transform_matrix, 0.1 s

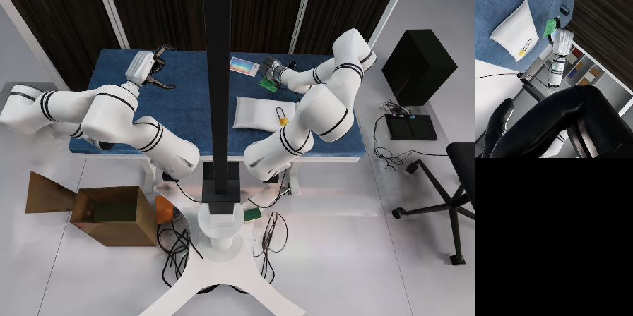R 522 -200 88, 11 -24 -96, 72 69 -9, 72, tips -20 85 130, -31 144 144, -33 83 89, -45 83 72, -61 80 64. L 327 170 309, 27 -90 -33, 67 -7 74, 103, tips 5 68 142, 14 159 143, 23 84 90, 37 81 76, 53 79 68. Camera -391 -16 955, 51 -3 -86, 1 -100 4
right matrix: -0.685 0.720 0.114 0.522 0.683 0.688 -0.244 -0.200 -0.254 -0.089 -0.963 0.088; gripper: 0.072; thumb: -0.020 0.085 0.130; index: -0.031 0.144 0.144; middle: -0.033 0.083 0.089; ring: -0.045 0.083 0.072; little: -0.061 0.080 0.064
left matrix: 0.694 0.666 0.273 0.327 0.423 -0.071 -0.903 0.170 -0.582 0.743 -0.331 0.309; gripper: 0.103; thumb: 0.005 0.068 0.142; index: 0.014 0.159 0.143; middle: 0.023 0.084 0.090; ring: 0.037 0.081 0.076; little: 0.053 0.079 0.068

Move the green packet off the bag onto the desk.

right matrix: -0.569 0.819 0.072 0.540 0.785 0.567 -0.251 -0.210 -0.246 -0.086 -0.965 0.083; gripper: 0.062; index: -0.031 0.145 0.143
